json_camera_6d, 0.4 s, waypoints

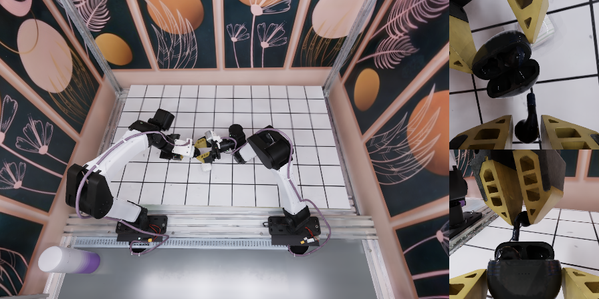R -115 12 966, -96 25 -11, -27 -83 49, 50. L -178 16 937, 37 33 87, -18 94 -28, 15. Camera 947, -2 -49 -87
{"right": {"position": [-0.115, 0.012, 0.966], "rotation": [-0.028, -0.504, -0.863, -0.270, -0.828, 0.492], "gripper": 0.050}, "left": {"position": [-0.178, 0.016, 0.937], "rotation": [0.908, 0.055, -0.414, -0.185, 0.942, -0.281], "gripper": 0.015}}

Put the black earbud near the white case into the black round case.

{"right": {"position": [-0.115, 0.013, 0.967], "rotation": [-0.034, -0.511, -0.859, -0.271, -0.823, 0.500], "gripper": 0.037}, "left": {"position": [-0.164, -0.010, 0.936], "rotation": [0.896, 0.064, -0.440, -0.162, 0.968, -0.190], "gripper": 0.012}}
